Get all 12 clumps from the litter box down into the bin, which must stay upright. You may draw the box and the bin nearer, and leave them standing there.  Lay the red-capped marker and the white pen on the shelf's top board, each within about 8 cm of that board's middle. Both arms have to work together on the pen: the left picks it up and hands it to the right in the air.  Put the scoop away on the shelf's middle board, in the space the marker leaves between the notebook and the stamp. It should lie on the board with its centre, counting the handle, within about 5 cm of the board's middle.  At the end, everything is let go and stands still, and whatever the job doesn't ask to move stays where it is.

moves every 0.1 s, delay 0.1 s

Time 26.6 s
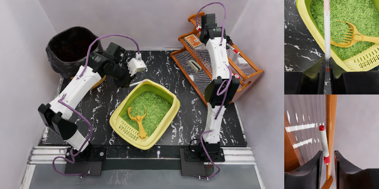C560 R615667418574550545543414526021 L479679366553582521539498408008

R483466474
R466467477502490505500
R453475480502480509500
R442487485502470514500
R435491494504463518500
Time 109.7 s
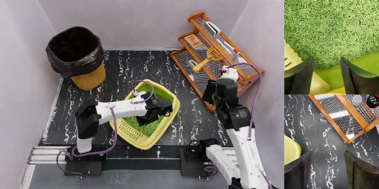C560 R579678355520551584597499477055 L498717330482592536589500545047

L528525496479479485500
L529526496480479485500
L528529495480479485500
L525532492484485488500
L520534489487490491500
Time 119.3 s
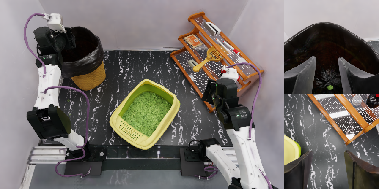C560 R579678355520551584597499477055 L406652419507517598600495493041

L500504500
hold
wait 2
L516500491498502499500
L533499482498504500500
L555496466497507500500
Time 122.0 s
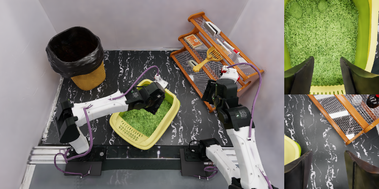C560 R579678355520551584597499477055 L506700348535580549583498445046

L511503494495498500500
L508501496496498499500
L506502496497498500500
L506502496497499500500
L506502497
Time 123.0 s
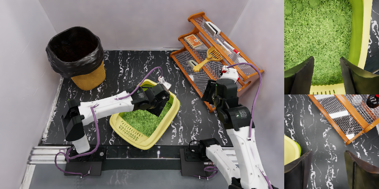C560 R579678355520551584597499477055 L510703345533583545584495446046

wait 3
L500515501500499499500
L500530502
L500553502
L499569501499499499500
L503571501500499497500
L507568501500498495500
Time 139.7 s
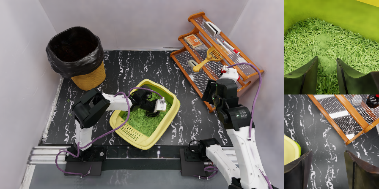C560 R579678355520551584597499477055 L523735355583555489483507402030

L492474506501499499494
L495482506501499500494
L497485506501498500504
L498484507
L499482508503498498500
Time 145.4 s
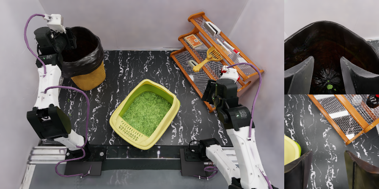C560 R580678355520551584597499477055 L406653419507518598600494494047

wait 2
L517500493499503501500
L533499486498505501500
L558498475497508501500
L579496463496511501500
L589497453494512500500
L587501450493511500500
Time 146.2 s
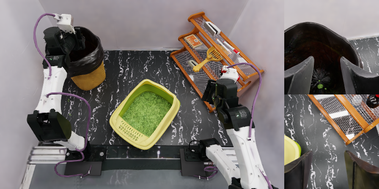C560 R580678355520551584597499477055 L422650415515518597599495486047

L579518452491509501500
L575535454488508502500
L570553455487507503500
L565559457488506503500
L560563457490506503500
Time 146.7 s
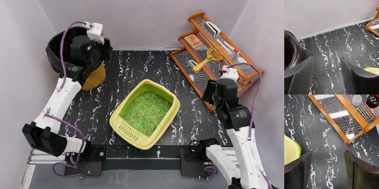C560 R580678355520551584597499477055 L456653398532524592595495468047

L557558459494506503500
L557553461496506502500
L558549462498506501500
L559547463498506500500
L560551465498506500500
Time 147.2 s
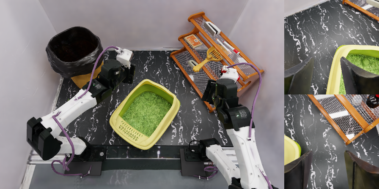C560 R580678355520551584597499477055 L482675382542534584590496456047

L560557466496506501500
L560562466496506502500
L553555468496505501500
L546546471497505501500
L532533479498503500500
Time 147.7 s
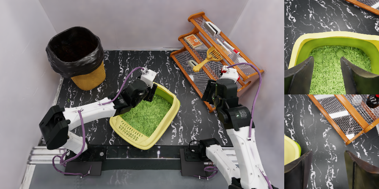C560 R580678355520551584597499477055 L507695369551539576584495446047

L521525484
L510516490
L503511492
L499510494
L497510494
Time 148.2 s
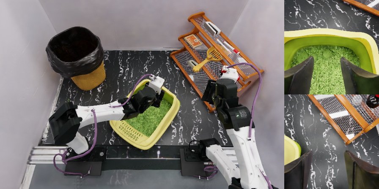C560 R580678355520551584597499477055 L515700365554539575583493444047

L497512493499501503500
L497512493499501503500
L497512493499501503500
L497509494
L498504497
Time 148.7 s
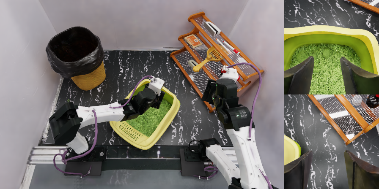C560 R580678355520551584597499477055 L514702364553540575583494444047

hold
hold
hold
L500513500
L500528501
L501549501501499500500
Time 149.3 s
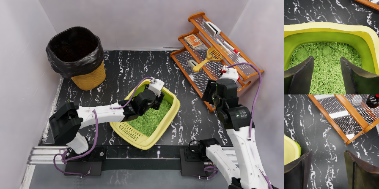C560 R580678355520551584597499477055 L514704363553540575583495444047

L503563502
L505566503
L507559503503499496500
L509540504504500493500
L510526505505500492500
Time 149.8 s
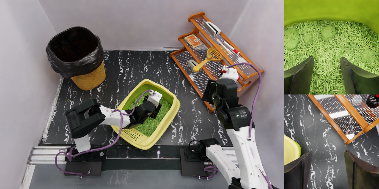C560 R580678355520551584597499477055 L511732362549546574584499445047

L510512505504500492500
L509505505504500493500
L506502503503500495500
L503502502
L502502501501500499494
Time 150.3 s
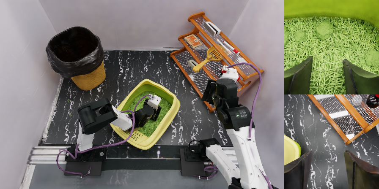C560 R580678355520551584597499477055 L513738363552539576584495445047

L502502500500500500494
L501503500500500501490
L501503500500500501494
L501503500
L501502500
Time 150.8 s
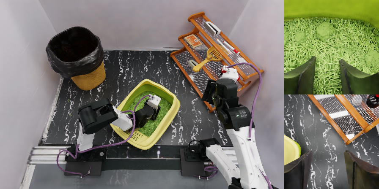C560 R580678355520551584597499477055 L513738364552539576584494446037

L501502500
L501502500
L501502500499501501494
L501502500499501501494
L501501500499501501488
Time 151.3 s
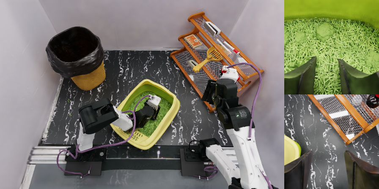C560 R580678355520551584597499477055 L514738364552538577584494446033

L501501499499501501488
L501501499499501501488
L501501499499501501488
L500489500499501500490
L500477500500500500491
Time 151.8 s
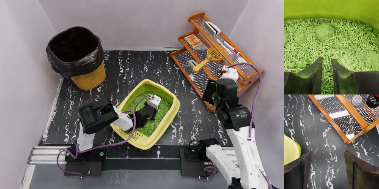C560 R580678355520551584597499477055 L514738364552538576584494445015

L499470500500500500492
L499464501501500499495
L502465502502500497495
L504471503502500496504
L503478503502500496500
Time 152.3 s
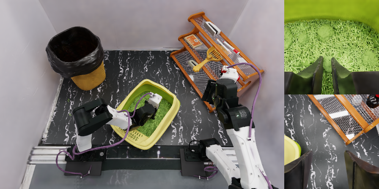C560 R580678355520551584597499477055 L513734363551542575583497445015

L503481503502500496500
L504479504503500494500
L505477504503499494500
L505478504504499494500
L504481504503499494500
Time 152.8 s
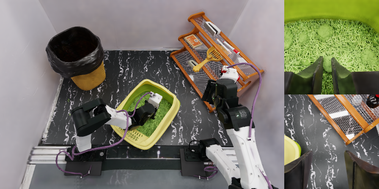C560 R580678355520551584597499477055 L513733363551543574583497445015

L502489503502499496500
L501496502
hold
hold
hold
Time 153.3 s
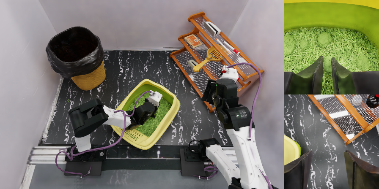C560 R580678355520551584597499477055 L514729363553539575583494445015

L499502501
L499503501
L498503500
L498503500
L498503500
L498504500
L499503500
L499485500
L498467500
L496439501499500502500
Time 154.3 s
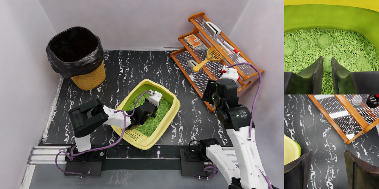C560 R580678355520551584597499477055 L514728364553539576583494445015

L495415503
L482409508500499500500
L467420511500498503500
L449440517499496506500
L443449519499496508500
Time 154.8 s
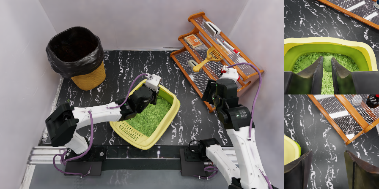C560 R580678355520551584597499477055 L511692368553529580585489448015

L442449520500497507500
L444444520502498506500
L444441521503499504500
L445442521503499504500
L440451523503498504500
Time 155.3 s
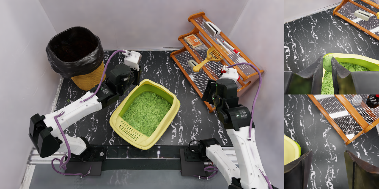C560 R580678355520551584597499477055 L491669379543525587590491458015

L437459525502498504500
L432474528501497504500
L430482531501497504500
L431491532501497503500
L432494534502498502500
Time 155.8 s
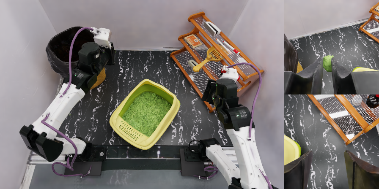C560 R580678355520551584597499477055 L458650395528519594596492473015

L434497536502498502500
L435500540502498502500
L435504540502497502500
L433506538502497502500
L440506532501497502500
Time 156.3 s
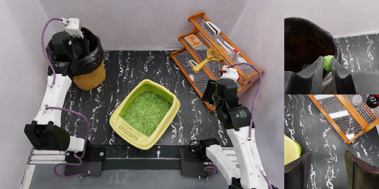C560 R580678355520551584597499477055 L428650408513518597599493488015

L447505528501498502500
L465502520
L477501515501503502500
L491499509501504502500
L499496507502505502500
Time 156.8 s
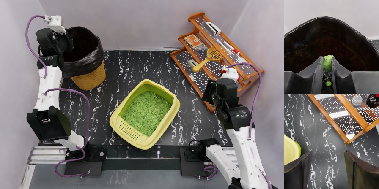C560 R580678355520551584597499477055 L405654417503520598600493499015

L503497504502505502518
L503497504502505502518
L503498504501504502514
L503499504501504501500
L502500504501503501500
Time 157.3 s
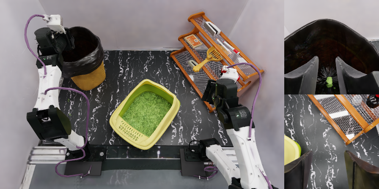C560 R580678355520551584597499477055 L405653418504519598600493497032

L501500503
hold
hold
hold
hold
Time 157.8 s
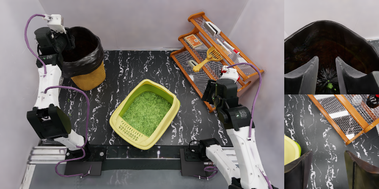C560 R580678355520551584597499477055 L405653419507518598600494494032

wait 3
L515500492499504500500
L531499484498508500500
L557497470497515501507
L578496456495521501507
L593498445494526501510
L593503442493527502505
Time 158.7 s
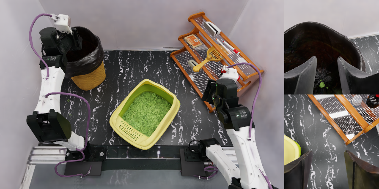C560 R580678355520551584597499477055 L419649414519518597598496482039

L587521444490526502506
L584537446488525503500
L578555447487524505500
L574563447489523506500
L568565448491521506500
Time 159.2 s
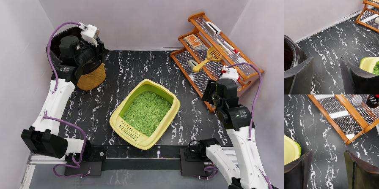C560 R580678355520551584597499477055 L451650398547521586588497452045

L565561450494520506500
L563555454498519505500
L562552456500519505500
L561552457500518504500
L561551458500518504500
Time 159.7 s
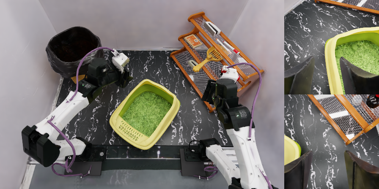C560 R580678355520551584597499477055 L479674379569534564569496427045

L562552459500518504500
L562557461499518505500
L554555465499515505500
L546548468500513504500
L532534477501509502500
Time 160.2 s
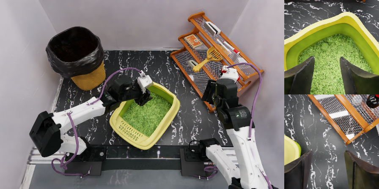C560 R580678355520551584597499477055 L505692362583539541546497411045

L522525483501506501500
L510517490501503501500
L503514493
L499514493
L498515493499500503500
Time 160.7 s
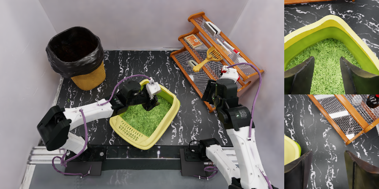C560 R580678355520551584597499477055 L515698358586537534538498407045

L497516492498500504500
L497517492498500504500
L496516493498500504500
L497511496499500503500
L498505499
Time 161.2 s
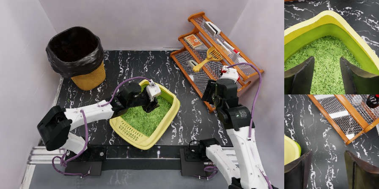C560 R580678355520551584597499477055 L515701356586539534537498407045

hold
hold
hold
L505511499500504499500
L510521500501509498500
L519536499502515496500
